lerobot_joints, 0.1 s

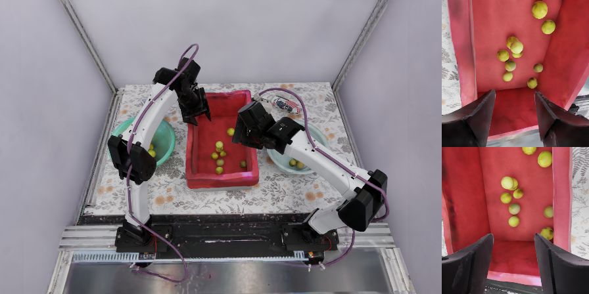R joints 44 84 81 -48 15 49, 284 -55 239, 62 23 -75, -6 -94 -34, 54. L joints -25 117 125 -77 7 -38, 377 88 233, 28 -26 -92, 16 -94 32, 49. Camera -167 17 956, 50 0 -86, -1 -100 -1
{"right_j1.pos": 43.7, "right_j2.pos": 84.4, "right_j3.pos": 81.0, "right_j4.pos": -47.8, "right_j5.pos": 15.0, "right_j6.pos": 49.2, "right_grip.pos": 62, "left_j1.pos": -24.7, "left_j2.pos": 117.0, "left_j3.pos": 125.3, "left_j4.pos": -77.4, "left_j5.pos": 7.1, "left_j6.pos": -37.7, "left_grip.pos": 57}

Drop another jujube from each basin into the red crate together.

{"right_j1.pos": 37.5, "right_j2.pos": 83.6, "right_j3.pos": 83.7, "right_j4.pos": -54.8, "right_j5.pos": 11.2, "right_j6.pos": 44.0, "right_grip.pos": 62, "left_j1.pos": -19.7, "left_j2.pos": 114.8, "left_j3.pos": 125.6, "left_j4.pos": -80.7, "left_j5.pos": 4.2, "left_j6.pos": -37.4, "left_grip.pos": 58}
